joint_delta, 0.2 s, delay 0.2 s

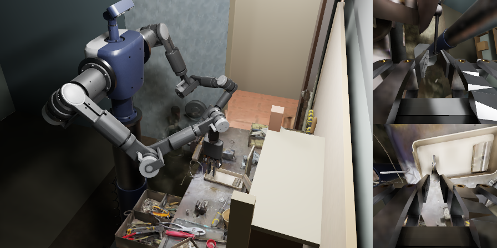R joints -46 97 57 -71 21 110 -40, 486 -69 62, -1 4 -100, 98 -22 -1, 21. L joints -109 -78 123 -101 -63 110 39, 320 203 36, -45 -44 -78, -89 12 44, 25. Camera 782 -1242 1161, -28 78 -56, 94 34 0

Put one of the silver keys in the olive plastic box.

R575505408598582447425496 L500500500500500500500501
